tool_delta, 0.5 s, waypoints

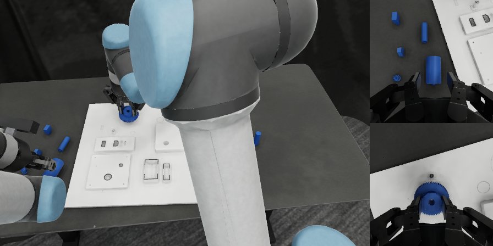R -177 671 675, -7 99 14, 97 10 -22, 31. L -369 651 452, 10 91 41, 98 0 -22, 44. Camera 726, 0 74 68, 100 0 0

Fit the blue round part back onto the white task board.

R500500505499499500469 L500500500500500500499
